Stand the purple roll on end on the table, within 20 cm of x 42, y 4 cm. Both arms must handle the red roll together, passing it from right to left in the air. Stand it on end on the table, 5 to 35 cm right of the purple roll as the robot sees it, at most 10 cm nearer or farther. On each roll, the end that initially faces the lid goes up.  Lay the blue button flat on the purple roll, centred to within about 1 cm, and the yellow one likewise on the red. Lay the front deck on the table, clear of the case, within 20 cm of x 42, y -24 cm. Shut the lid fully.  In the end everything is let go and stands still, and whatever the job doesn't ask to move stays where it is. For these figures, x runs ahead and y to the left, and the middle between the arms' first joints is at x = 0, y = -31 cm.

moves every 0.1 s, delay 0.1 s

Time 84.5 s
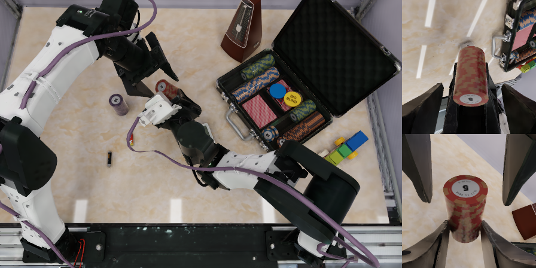C572 R481665331458508590577451540038 L478660333546588511579454541070

L501503499
L501503499
hold
hold
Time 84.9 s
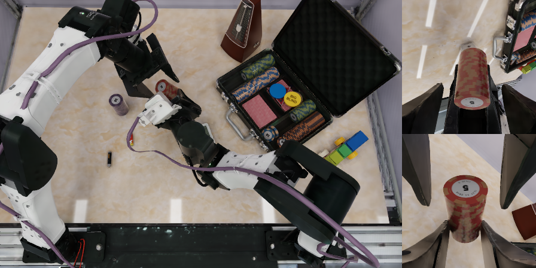C572 R481665331458508590577451540038 L479661332545589511579455541070

L500498501
L500498501
L500498500
L500498500
L500498500
L500498500
L500498500
L500498500
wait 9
L500498500500500500460
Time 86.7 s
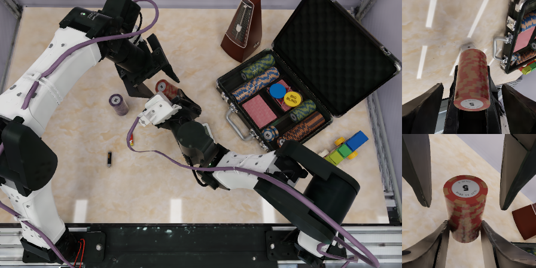C572 R481665331458508590577451540038 L479661332545589511579455541070

L500498500500500500460
L500498500500500500460
L500498500500500500461
L500498500500500500462
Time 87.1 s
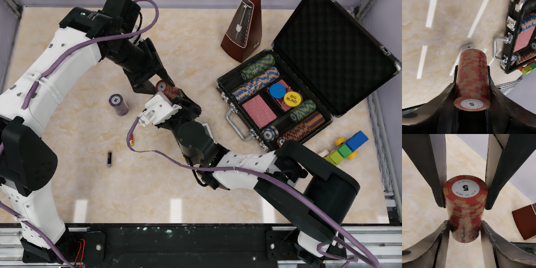C572 R481665331458508590577451540038 L479661332545589511579455541039

L500498500500500500462
hold
hold
hold
hold
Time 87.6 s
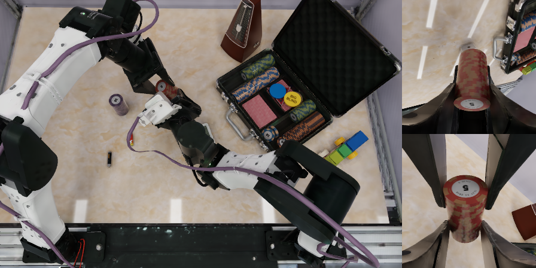C572 R481665331458508590577451540038 L479661332545589511579455541039

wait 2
R500501500500500500524
R500501500500500500524
R500501500500500500523
R501503499
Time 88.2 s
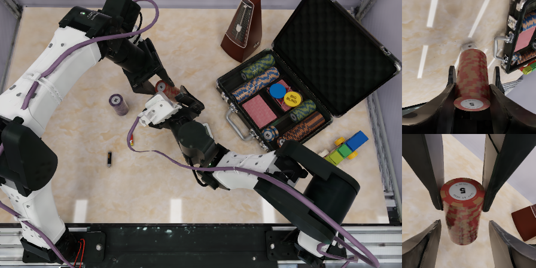C572 R481663331458506590578452540061 L478661332544589510579456542039

R501505499 L501499503
R501505499 L501499503
R501505499 L501499503
R501505499 L501499503
R501505499 L501500503
R507502486 L501499502
R514498473 L501500502
R515497471 L502500502
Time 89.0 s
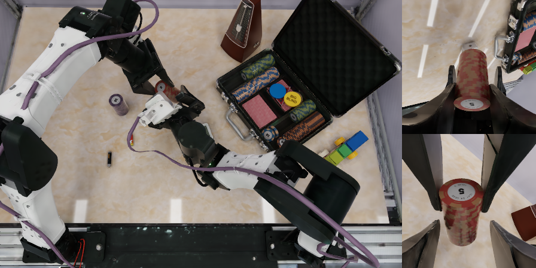C572 R482665329458508590577451540061 L478661332544589510579455541039

R525490473496501499500
R533485481493503499500
R537490486492503498500
R542496493488504497500 L498504500499500504490
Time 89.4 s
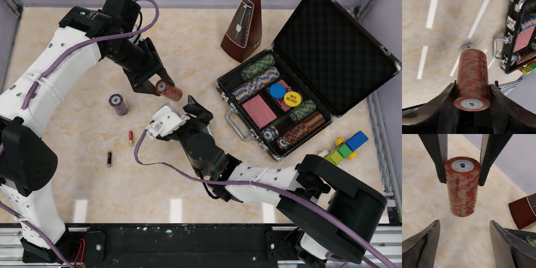C572 R488660322457511590576451543061 L479661333545589511579455541039

R546506501484504495500 L497508500498500508490
R544516502481503493500 L496509500498500510490
R545518500479501492500 L494514497496500513490
R543518498478500493500 L492517493494500515490
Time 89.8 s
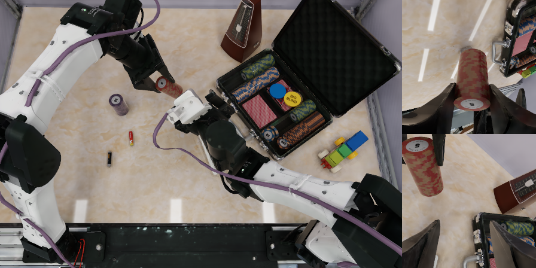C572 R502658325464522590577453543061 L478661335542590513580457541039

R542517498478499493500 L492518491494500516490
R542512500479500494500 L491518491494500516490
R540506501480499495500 L489517491494500517490
R539504502480499496500 L489516491494500517490
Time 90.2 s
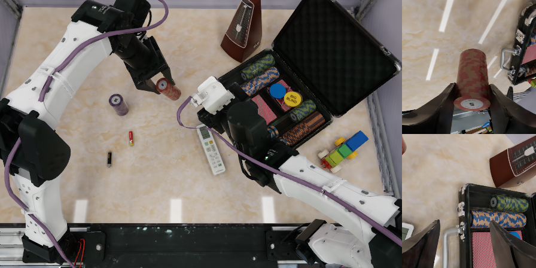C572 R517662327469542585575455549061 L478665335532594510585467542039

R541505501480499496500 L488517492494500517490
R541507500480499495500 L487518490494500518490
R540508499480498495500 L487518489493500518490
R540508499480498495500 L487518489493500518490
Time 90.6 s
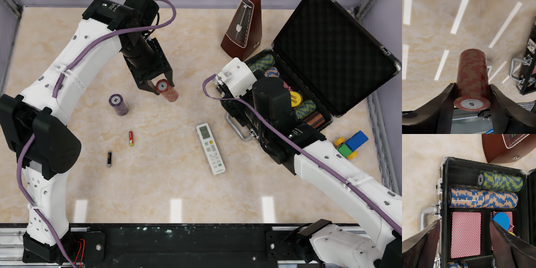C572 R532663329475558577575461553061 L477668336522597508588477542039

R540510500479498495500 L486519489493500518490
R540515500478498494500 L485519489493499519490
R540520499477497494500 L485520488493499518490
R541521497477497494500 L486520488494499516490
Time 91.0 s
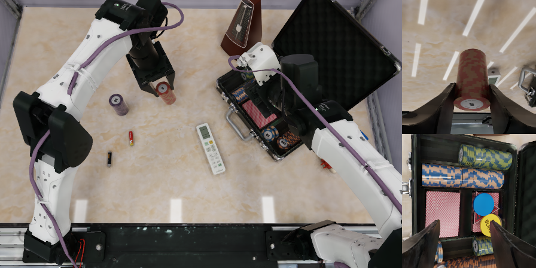C572 R546664333481572567575467557061 L476673336512599505590487543039

R541519497478497495500 L487520487494500515490
R526513495484497497500 L488514487495500513490
R525515496485497497500 L489517488495500511490
R524517496485497497500 L489517489495500510490
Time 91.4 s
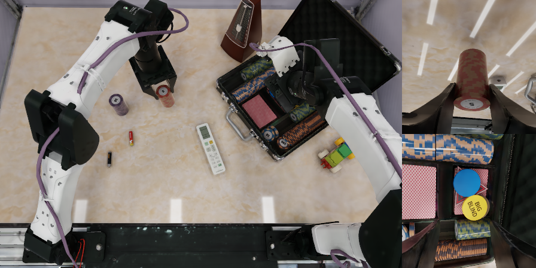C572 R558668334486582555575473561061 L475677336506600504590493543039

R527518501485498497500 L490518489495500509490
R524516501488499498500 L489518488495500509490
R516517498491498499500 L490520488495500508490
R508517497494497501500 L490521487495500508490
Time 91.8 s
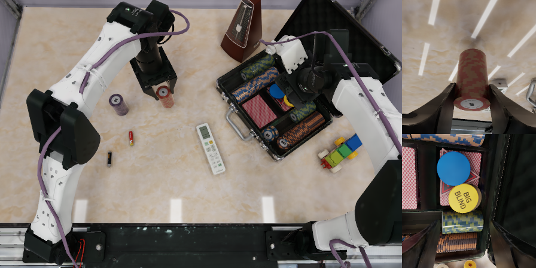C572 R566673335489588546574477563061 L475678336505600503590494543039

R505516500496497501500 L490518488495500508490
R505517501497498501500 L491515489496500508490
R504515502498498501500 L491512490496500507490
R502514502 L491513489496500507490
